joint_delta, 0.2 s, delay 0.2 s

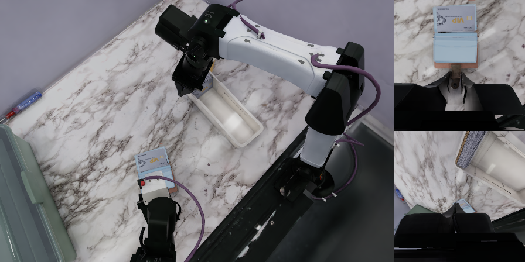R joints 11 108 100 -68 2 82, 394 -197 150, 23 3 -97, -92 -32 -23, 0. L joints -52 88 36 5 -14 -16, 243 55 23, 60 -36 -72, -51 -86 1, 20. Camera 149 3 752, 21 -22 -95, -72 -69 0

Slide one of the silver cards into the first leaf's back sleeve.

R500500500500500500499 L497485483503465482493
